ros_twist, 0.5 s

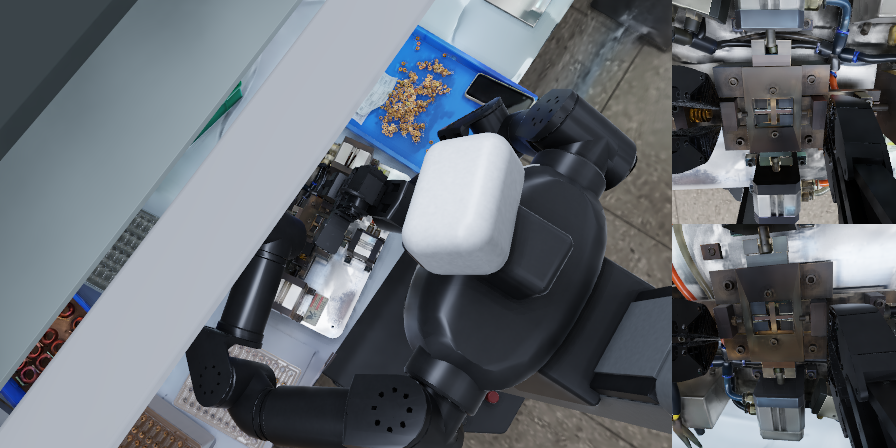R 347 -63 111, 37 -2 -93, 92 11 37, 0. L 318 60 107, -37 -18 -91, -92 -9 39, 15. Camera 137 210 1288, 13 -19 -97, -83 -55 0

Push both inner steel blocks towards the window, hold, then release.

right_twist: {linear: {x: 0.008, y: -0.033, z: -0.002}, angular: {x: 0.00, y: 0.00, z: 0.00}}
right_gripper: {position: 0.000}
left_twist: {linear: {x: -0.002, y: 0.033, z: -0.004}, angular: {x: 0.00, y: 0.01, z: 0.01}}
left_gripper: {position: 0.016}
